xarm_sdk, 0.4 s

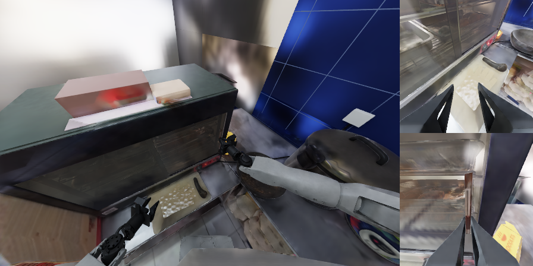R 633 -74 332, 86 50 -8, 50 -87 0, 11. L 304 309 214, 81 -30 -50, -34 -94 0, 49. Base. Camera 157 61 892, 69 0 -72, 0 -100 0
right.set_servo_cartesian([632.5, -74.0, 332.0, 178.8, -85.4, 31.0])
right.set_gripper_position(102)
left.set_servo_cartesian([303.9, 309.4, 213.5, 179.6, -59.7, -19.7])
left.set_gripper_position(460)
base.move(0.0, 0.0, 0.0)

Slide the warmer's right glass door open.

right.set_servo_cartesian([617.0, -40.6, 332.0, 177.7, -85.0, 30.0])
right.set_gripper_position(0)
left.set_gripper_position(470)
base.move(0.0, 0.0, -0.2)
